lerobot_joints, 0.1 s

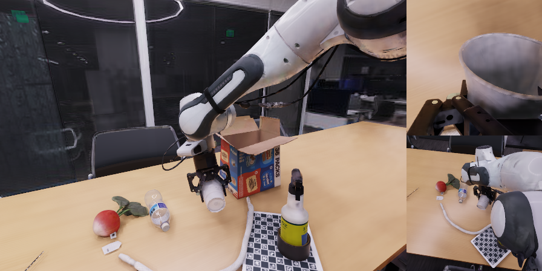R joints 3 37 18 -97 -14 116 -137, 578 177 103, -23 -13 -97, -27 -94 19, 75. Camera 56 434 501, 88 -38 -29, -40 -92 -2
{"j1.pos": 2.7, "j2.pos": 36.9, "j3.pos": 17.8, "j4.pos": -96.6, "j5.pos": -14.2, "j6.pos": 115.8, "j7.pos": -137.3, "grip.pos": 85}

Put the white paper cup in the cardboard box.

{"j1.pos": 2.8, "j2.pos": 33.8, "j3.pos": 18.4, "j4.pos": -95.4, "j5.pos": -13.0, "j6.pos": 112.3, "j7.pos": -136.2, "grip.pos": 85}
